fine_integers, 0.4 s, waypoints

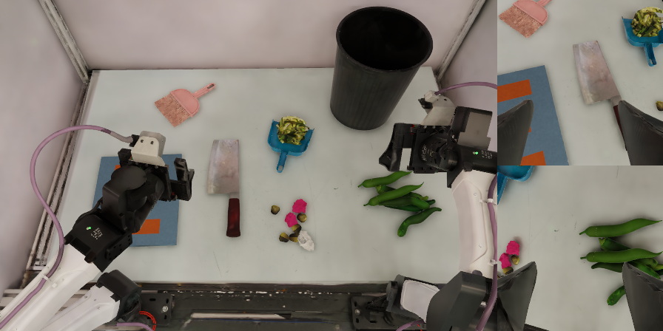R 299 -312 203, 67 26 -69, 14 -96 -23, 83. L 256 196 227, 92 -23 -32, -23 -97 6, 83. Camera -174 6 968, 51 3 -86, 2 -100 -2
29915,-31230,20345,-26695,-633,-10727,8280,25623,19602,22663,24009,-2245,17182,8280

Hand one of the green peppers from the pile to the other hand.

28559,-36114,19569,-30221,-27,-8452,8280,25625,19600,22668,24006,-2244,17184,8280
